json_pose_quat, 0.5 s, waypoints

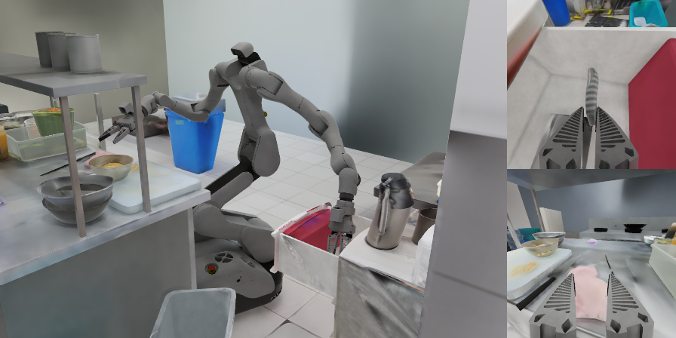R 486 -147 93, 77 54 -33, 57 -82 -1, 79. L -160 770 -253, 39 32 -87, 50 -86 -9, 29. Base. Camera 840 1949 683, -45 -83 -34, -88 47 0
{"right": {"position": [0.486, -0.147, 0.093], "rotation": [0.176, -0.779, -0.242, -0.551], "gripper": 0.079}, "left": {"position": [-0.160, 0.770, -0.253], "rotation": [0.110, -0.936, -0.239, -0.234], "gripper": 0.029}, "base": [0.000, 0.000, 0.000]}

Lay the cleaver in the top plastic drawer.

{"right": {"position": [0.514, -0.194, 0.091], "rotation": [0.171, -0.788, -0.240, -0.541], "gripper": 0.080}, "left": {"position": [-0.162, 0.783, -0.283], "rotation": [0.109, -0.941, -0.240, -0.212], "gripper": 0.000}}
